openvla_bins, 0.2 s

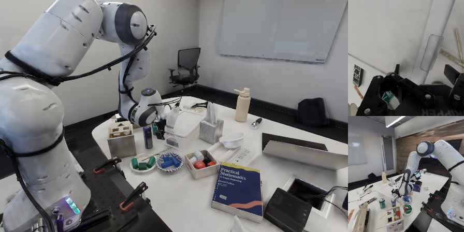R -49 103 1030, 20 62 76, -28 78 -56, 88. Camera 658, -3 -89 -45

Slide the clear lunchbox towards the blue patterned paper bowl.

126 134 117 128 127 128 255
